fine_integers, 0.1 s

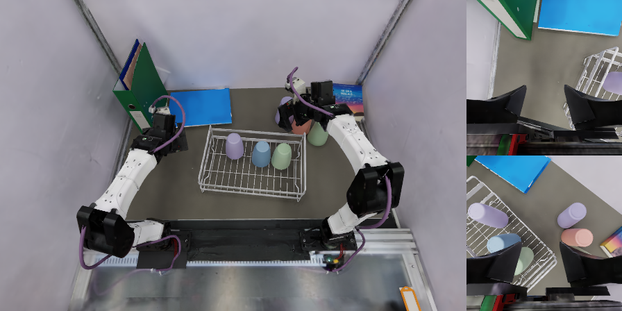R 416 -174 211, 59 50 -63, 63 -77 -2, 86. L 315 282 182, 65 21 -73, 25 -97 -6, 86. Camera -163 8 944, 49 4 -87, 0 -100 -4
41607,-17381,21091,-24448,-8598,-11546,8554,31547,28202,18165,-27735,-3115,-10751,8620

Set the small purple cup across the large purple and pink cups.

41397,-13780,21133,-24643,-8234,-11897,8560,31532,28196,18145,-27741,-3116,-10748,8620
